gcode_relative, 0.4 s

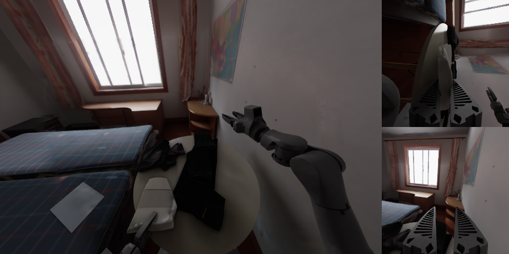R 610 -190 389, 97 23 -12, 24 -97 9, 59. L 238 210 48, 91 -33 -26, 24 -8 97, 30. Base. Camera 49 25 668, 84 1 -54, 0 -100 -2

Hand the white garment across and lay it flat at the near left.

T1 G91 G1 X0.0 Y0.0 Z0.0 A0.0 B0.0 C0.0 S60.3
T2 G91 G1 X1.0 Y-1.1 Z-0.2 A0.4 B-0.1 C-0.3 S46.9
